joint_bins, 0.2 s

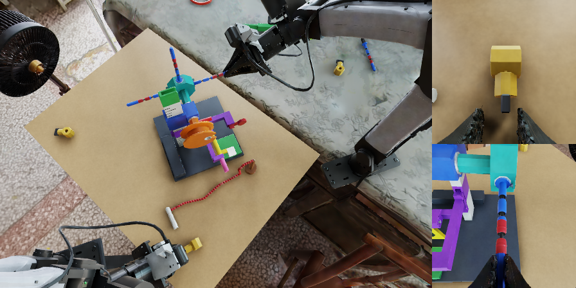R joints 22 94 63 -27 -55 -54, 293 -129 165, -2 87 -50, 100 4 2, 7. L joints -116 78 18 8 -26 -27, -55 120 17, 15 -68 -72, -98 -18 -3, 28. Camera -83 15 709, 36 -10 -93, -32 -95 -2

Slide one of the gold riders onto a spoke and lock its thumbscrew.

128 128 128 128 128 128 12 127 129 129 127 126 127 76
